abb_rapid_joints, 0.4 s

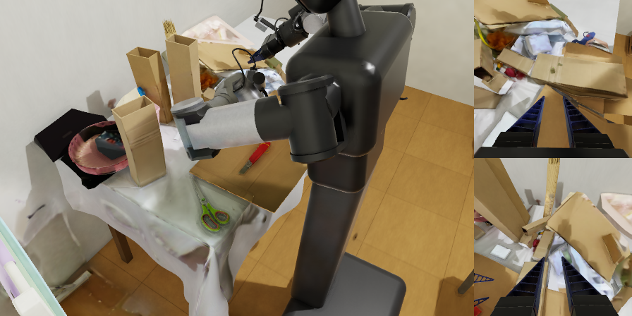R joints 3 -51 -16 -122 -60 58 -91, 435 -342 197, 77 25 -59, 28 -96 -4, 36. L joints -72 28 -81 -103 35 43 50, 332 -174 109, 28 -68 -68, -93 -37 -1, 39. Camera -185 788 928, 37 -61 -70, -86 -52 0
T_ROB_R: MoveAbsJ [3.4,-51.0,-16.4,-121.8,-60.3,57.6,-91.0], vmax, fine, tool0;
T_ROB_R: g_MoveTo 36.0;
T_ROB_L: MoveAbsJ [-71.6,28.4,-80.6,-103.4,34.6,43.0,49.9], vmax, fine, tool0;
T_ROB_L: g_MoveTo 39.3;

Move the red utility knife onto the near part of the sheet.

T_ROB_R: g_MoveTo 35.6;
T_ROB_L: MoveAbsJ [-71.7,32.4,-81.4,-107.2,38.8,42.4,55.5], vmax, fine, tool0;
T_ROB_L: g_MoveTo 43.5;
